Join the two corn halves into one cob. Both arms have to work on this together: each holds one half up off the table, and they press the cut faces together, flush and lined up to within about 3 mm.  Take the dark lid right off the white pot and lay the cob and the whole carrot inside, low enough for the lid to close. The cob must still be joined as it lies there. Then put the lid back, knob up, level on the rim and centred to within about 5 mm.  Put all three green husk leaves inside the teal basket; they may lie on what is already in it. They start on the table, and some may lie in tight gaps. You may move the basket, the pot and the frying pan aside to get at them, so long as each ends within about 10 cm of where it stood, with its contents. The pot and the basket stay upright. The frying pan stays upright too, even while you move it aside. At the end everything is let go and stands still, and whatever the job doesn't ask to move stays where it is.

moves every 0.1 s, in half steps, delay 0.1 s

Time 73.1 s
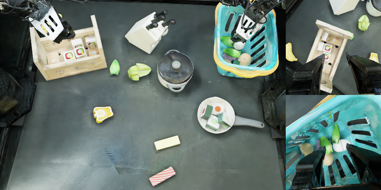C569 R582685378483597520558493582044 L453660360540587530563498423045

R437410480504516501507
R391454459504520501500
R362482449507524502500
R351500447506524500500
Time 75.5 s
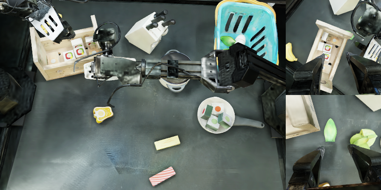C569 R483698345506590543599490507050 L453660360540587530563498423045

R497478497
R498482501
R500486500
R500490500
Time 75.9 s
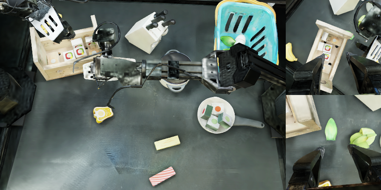C569 R483696345505590544599491507050 L453660360540587530563498423045

hold
hold
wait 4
R491496524499506504500
R482490548499512509500
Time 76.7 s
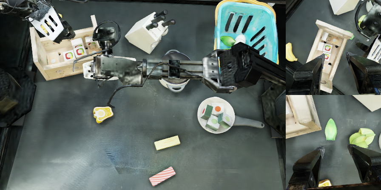C569 R483695345504590544599492507050 L453660360540587530563498423045

R485498545500510506500
R498514539500508500500
R502518520
R501518510
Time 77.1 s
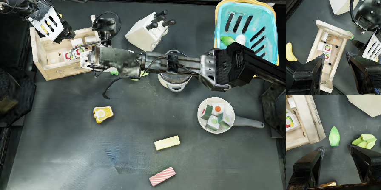C569 R481692350502590544600497501050 L453660360540587530563498423045

R500518506
R500518506
R502514506
R502508506
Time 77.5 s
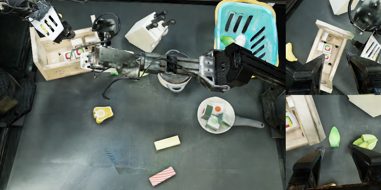C569 R480693350503590544600496502050 L453660360540587530563498423045

R501504504
R502504506
R501504504
hold
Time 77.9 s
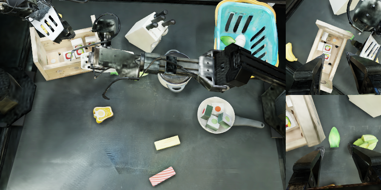C569 R481694350504590544600495502050 L453660360540587530563498423045

hold
hold
hold
R497514499
R498528501
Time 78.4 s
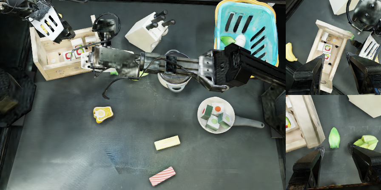C569 R481694350504590544600495502050 L453660360540587530563498423045

R500544500
R502552499
R502544499
R504540501
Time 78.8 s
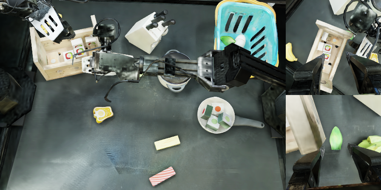C569 R480701350503590544600495502050 L453660360540587530563498423045

R506534500
R506528500
R506514500
R504508501
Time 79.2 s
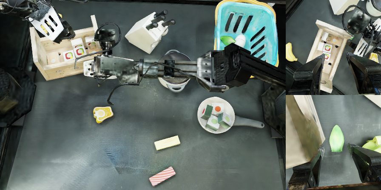C569 R480706350503590544600495503050 L453660360540587530563498423045

hold
R504500501
hold
R504500501
R504502499
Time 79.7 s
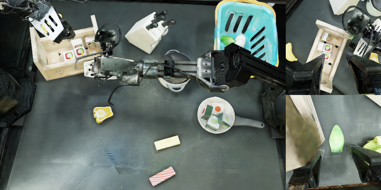C569 R480707350503590544600495502050 L453660360540587530563498423045

hold
hold
hold
R502502499497500499490
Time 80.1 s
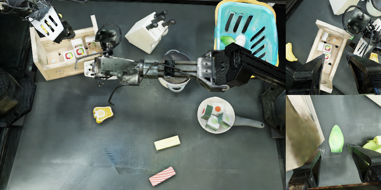C569 R481707350503590544600496502050 L453660360540587530563498423045

R500500500498500501490
R501500502500500500494
hold
hold
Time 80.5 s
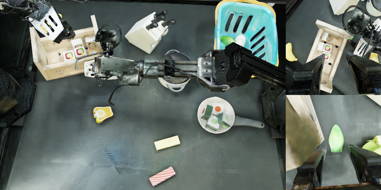C569 R481707350503590544600496502041 L453660360540587530563498423045

hold
R501500502500500500495
R501502502500500500495
hold
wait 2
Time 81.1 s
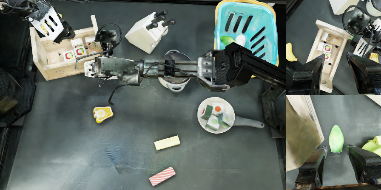C569 R481707350503590544600496502037 L453660360540587530563498423045

hold
R502500499499500498494
R500500500499500498494
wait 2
R495498497
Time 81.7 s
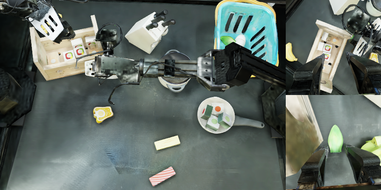C569 R481707351504590544600495501032 L453660360540587530563498423045

R497498497
R497500497501498502495
R497500499501500502495
hold
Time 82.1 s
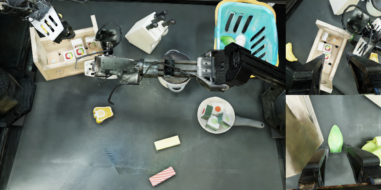C569 R481707351504590544600495502031 L453660360540587530563498423045

R501500497500500500506
hold
R501500497500500500490
hold
hold
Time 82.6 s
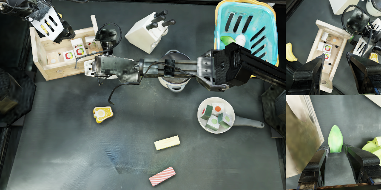C569 R481707351503590544600495502031 L453660360540587530563498423045

hold
hold
R502478499
R499454498
R514420498497492499490
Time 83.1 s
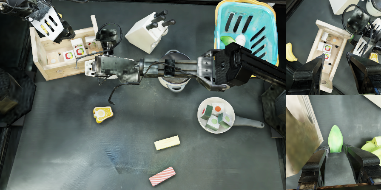C569 R482706351505590544600494501031 L453660360540587530563498423045

R527392493496482499490
R560372491491466499490
R588372487488454495490
R606374490486450496490
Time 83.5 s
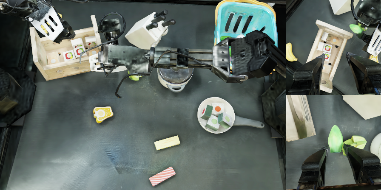C569 R489690349503591541598490516031 L453660360540587530563498423045

R613384493486450494490
R623400499486448494490
R631416503487446493490
R642442510488444495490
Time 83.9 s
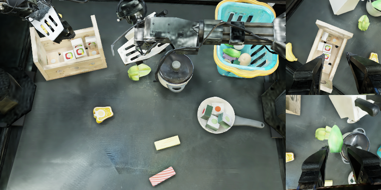C569 R510671347496595532586488549031 L453660360540587530563498423045

R646464517489446497490
R650486522489448499490
R650500524490448501490
R648506524490448501490
